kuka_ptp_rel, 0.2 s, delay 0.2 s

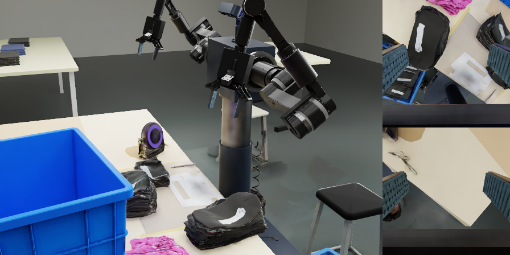R joints 53 0 -108 102 124 -20, 298 -489 426, 29 -2 -96, 64 -74 21, 84. L joints -55 1 -108 76 -127 119, 291 490 422, 26 1 -96, 61 -78 16, 84. Camera 851 1742 872, -32 -88 -34, -94 34 0

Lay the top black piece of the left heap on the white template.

L: PTP_REL {A1 4.98, A2 -0.98, A3 -0.95, A4 1.10, A5 3.35, A6 2.58}
